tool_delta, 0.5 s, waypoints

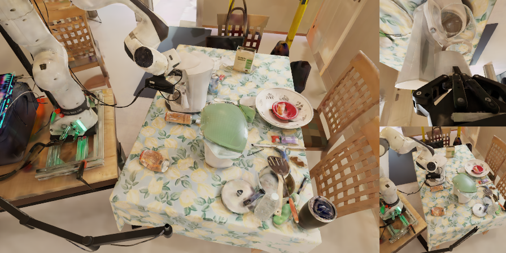R -72 645 889, 25 69 68, -94 0 35, 0. Camera 932, 1 77 64, 100 -1 0

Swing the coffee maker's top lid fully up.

R483492496501503500499
